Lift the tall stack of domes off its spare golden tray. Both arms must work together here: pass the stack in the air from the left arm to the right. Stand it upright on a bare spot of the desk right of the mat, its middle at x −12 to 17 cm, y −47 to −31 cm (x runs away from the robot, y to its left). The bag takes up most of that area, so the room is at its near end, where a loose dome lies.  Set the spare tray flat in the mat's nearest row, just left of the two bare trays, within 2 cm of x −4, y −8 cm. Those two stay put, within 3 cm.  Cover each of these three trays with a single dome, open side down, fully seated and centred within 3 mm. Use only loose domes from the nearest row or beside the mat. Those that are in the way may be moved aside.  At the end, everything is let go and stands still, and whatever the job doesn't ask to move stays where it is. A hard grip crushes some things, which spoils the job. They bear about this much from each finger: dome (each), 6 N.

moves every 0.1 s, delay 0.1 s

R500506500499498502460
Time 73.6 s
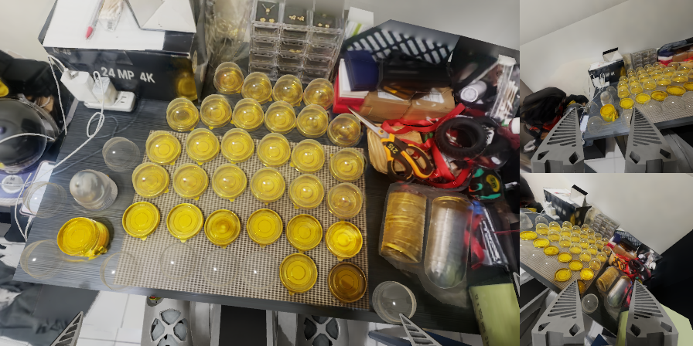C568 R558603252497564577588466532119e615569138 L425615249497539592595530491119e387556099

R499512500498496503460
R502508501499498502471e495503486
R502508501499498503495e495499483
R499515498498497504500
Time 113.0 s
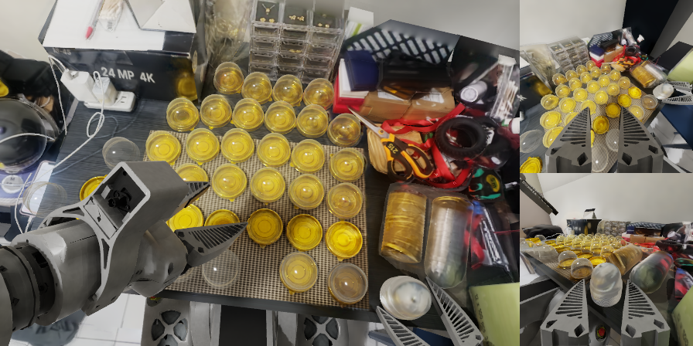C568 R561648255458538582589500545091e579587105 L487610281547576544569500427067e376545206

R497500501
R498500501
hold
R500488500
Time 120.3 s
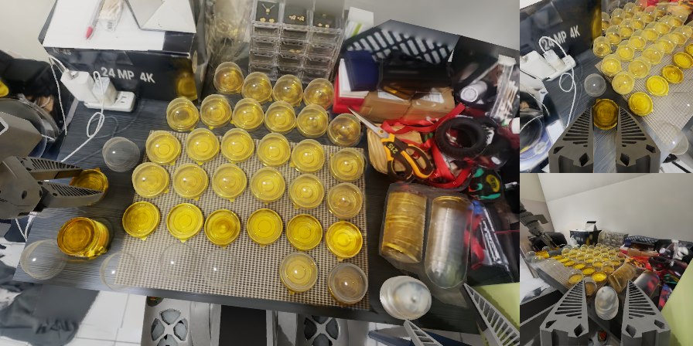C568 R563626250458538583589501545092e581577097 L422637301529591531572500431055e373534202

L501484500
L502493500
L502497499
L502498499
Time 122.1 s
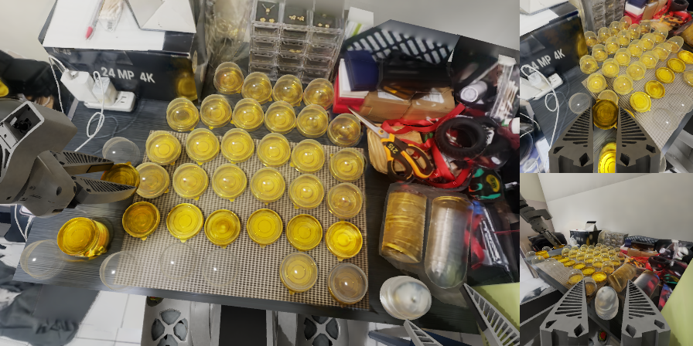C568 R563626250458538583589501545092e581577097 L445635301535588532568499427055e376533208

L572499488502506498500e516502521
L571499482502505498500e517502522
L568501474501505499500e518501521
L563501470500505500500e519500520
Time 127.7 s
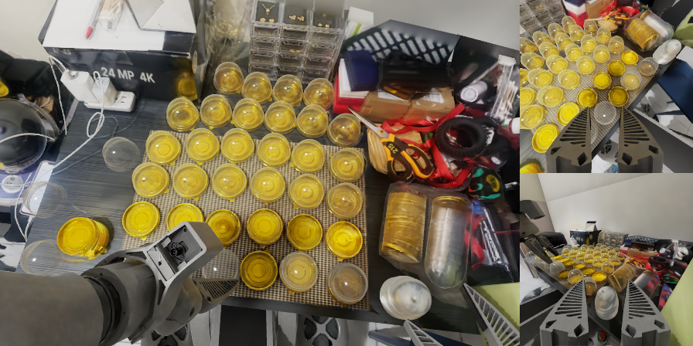C568 R563626250458538583589501545092e581577097 L484635266533591526562500421068e384530217

hold
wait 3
L500513501e500507501
L500536502e503519503
L502541499e504522504
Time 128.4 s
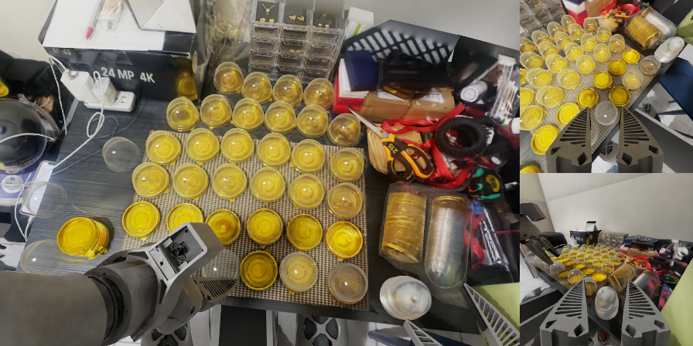C568 R563626250458538583589501545092e581577097 L483641267533591527561502421068e384533218

L502523496e502513502
L502506499
L501500502
L501499502
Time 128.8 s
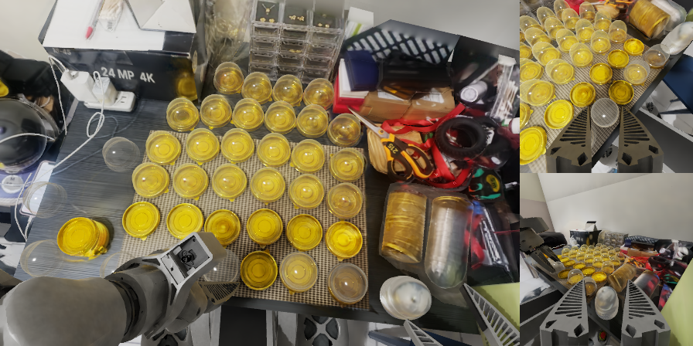C568 R563626250458538583589501545092e581577097 L483647265533591526562500421068e385537218

L501499502
L501499502
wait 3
L500500501500500500488
L500500500500500500488
L500500500500500500494
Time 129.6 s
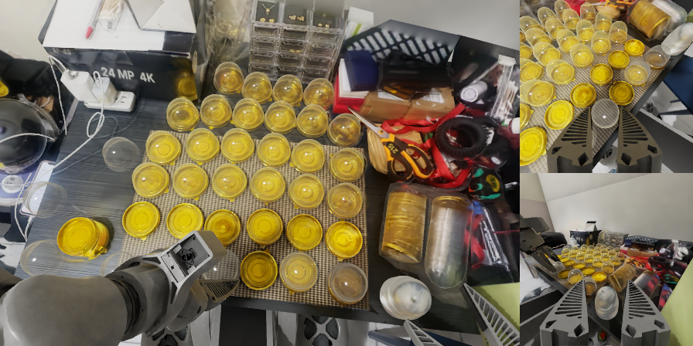C568 R563626250458538583589501545092e581577097 L484647266533591526562500421057e385537218

hold
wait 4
L500493500
L500486500
L500482500
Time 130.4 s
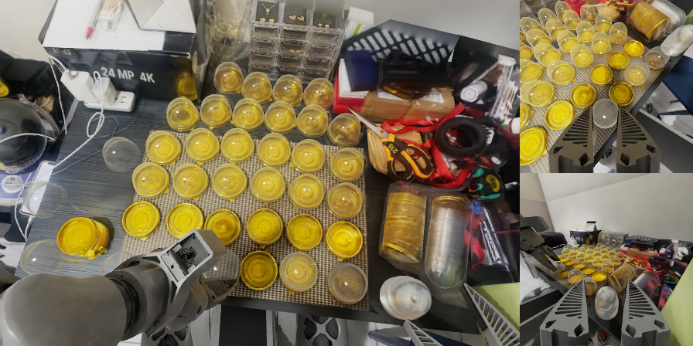C568 R563626250458538583589501545092e581577097 L484645266533591526562500422057e385536218

L499482500
L499488500
L499495500
hold
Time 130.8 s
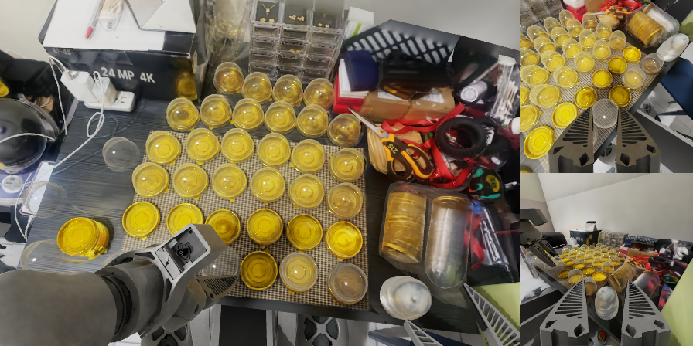C568 R563626250458538583589501545092e581577097 L484640266533591526562500421057e384533218

hold
hold
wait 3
L510502500500501500500e506502506
L533505500500504500500e523506521
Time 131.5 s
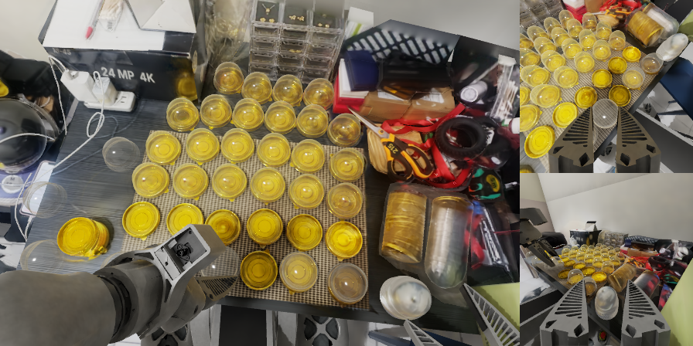C568 R563626250458538583589501545092e581577097 L487640266533591526561501421057e388534221

L552507498500506499500e537508530
L547507494499505499500e534507525
L524504496e518504512
L507503499
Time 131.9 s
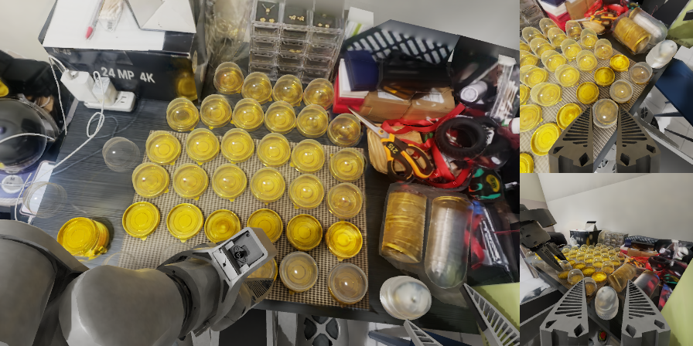C568 R563626250458538583589501545092e581577097 L500642265535591524556500417057e395535227

L501502500
L500502500
L500502500
hold
hold
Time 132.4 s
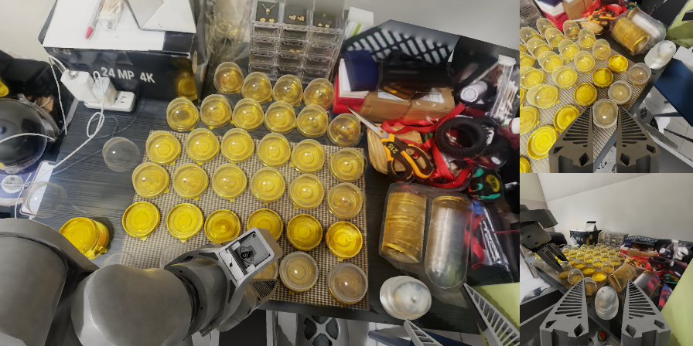C568 R563626250458538583589501545092e581577097 L501642265535591524556500417057e396536228

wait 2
L500501500
L500502500
L499505500
L499507500
L500508499
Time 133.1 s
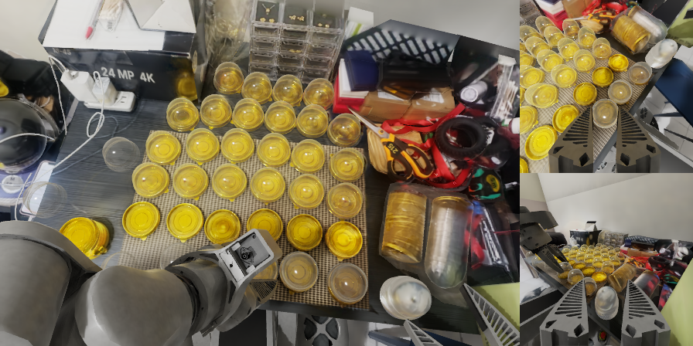C568 R563626250458538583589501545092e581577097 L500644265535591524556500417057e397536228

L500508500
L500506500
L500504500
L501502500500501500513
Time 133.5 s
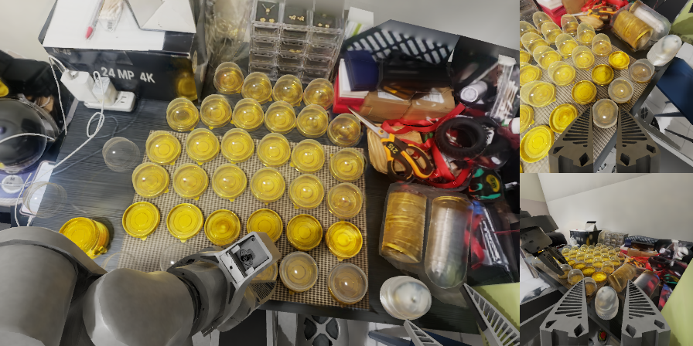C568 R563626250458538583589501545092e581577097 L500646265535591524557500418057e397538228

L501501500500501500513
L500500500500500500507
hold
hold
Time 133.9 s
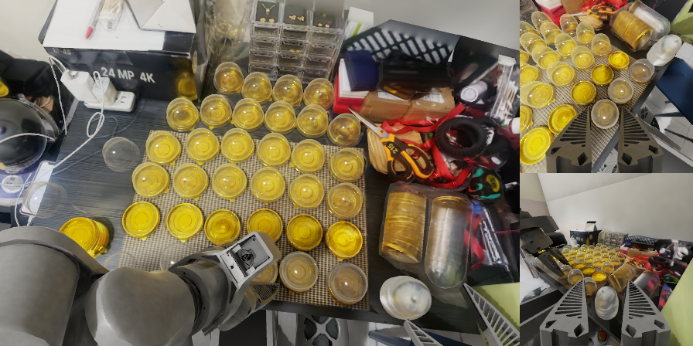C568 R563626250458538583589501545092e581577097 L501647265535591524556500417068e397537228

hold
L499489499
L499478499
L497461500501500500531
L493450499502501500531
L492455500502501500517
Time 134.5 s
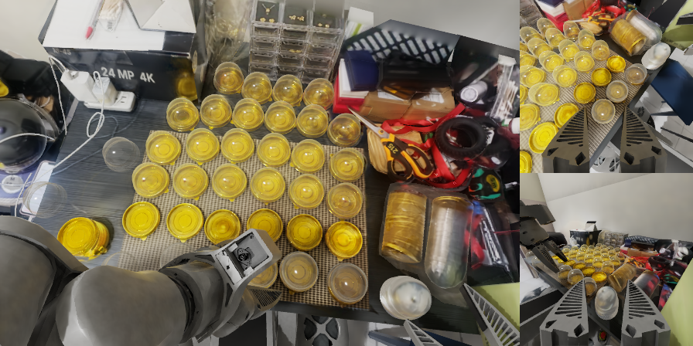C568 R563626250458538583589501545092e581577097 L499634263535591523556499417095e395532227

L492466500
L496482501
L499492502
L500497501
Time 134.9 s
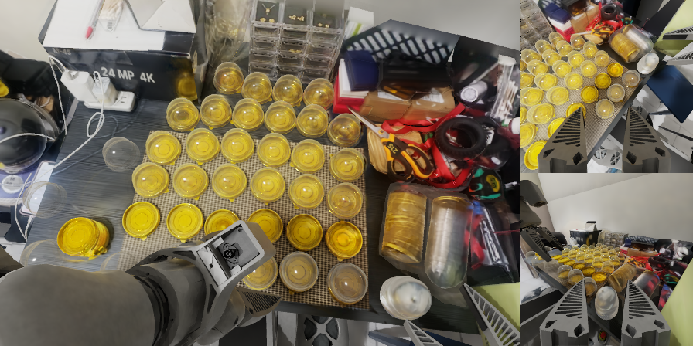C568 R563626250458538583589501545092e581577097 L497626263535591523556499417098e393525225

L500498500
hold
hold
hold
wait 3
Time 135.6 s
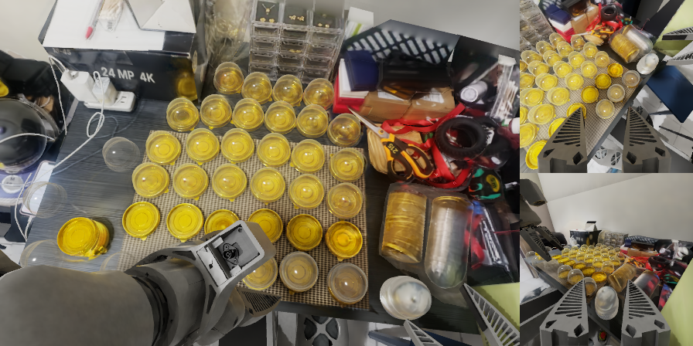C568 R563626250458538583589501545092e581577097 L497625263535591524556500417098e393525224

hold
hold
hold
hold
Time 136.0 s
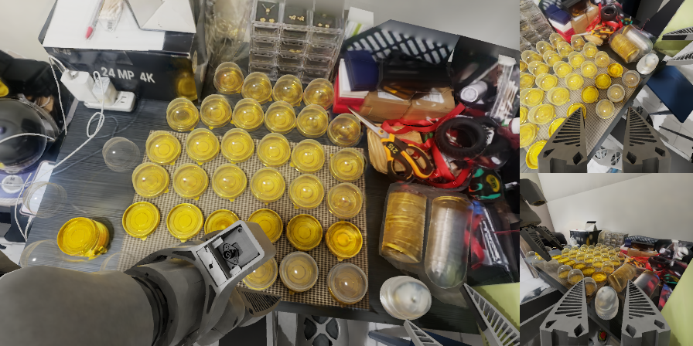C568 R563626250458538583589501545092e581577097 L497625263535591524556500417098e393525224

hold
hold
hold
hold
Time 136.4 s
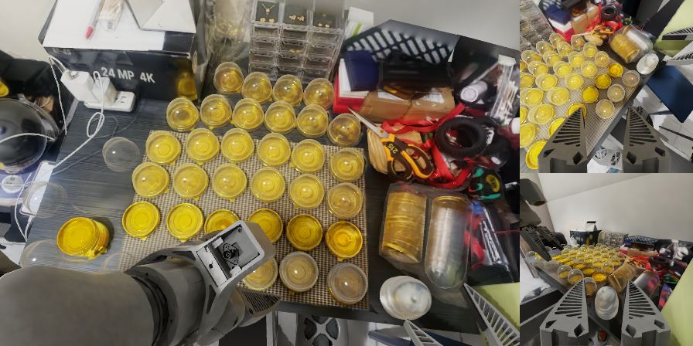C568 R563626250458538583589501545092e581577097 L497625263535591524556500417098e393525224

hold
hold
hold
hold
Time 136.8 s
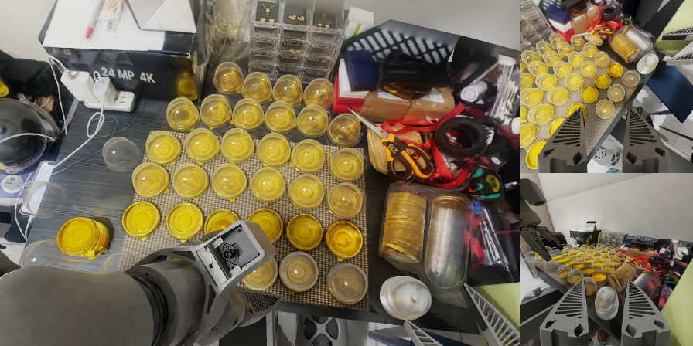C568 R563626250458538583589501545092e581577097 L497625263535591524556500417098e393525224

done
